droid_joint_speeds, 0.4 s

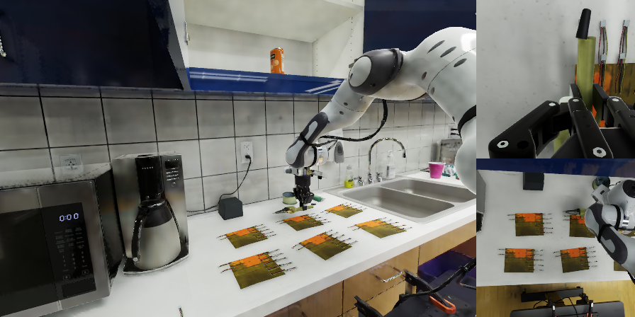R joints -22 43 10 -96 -11 138 -93, 658 -150 47, -1 0 -100, -100 8 1, 18. Camera -46 487 424, 91 -39 -13, -40 -91 -5

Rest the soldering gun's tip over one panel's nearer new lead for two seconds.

[-0.11, -0.07, -0.03, -0.19, 0.02, 0.12, -0.03, 1.00]
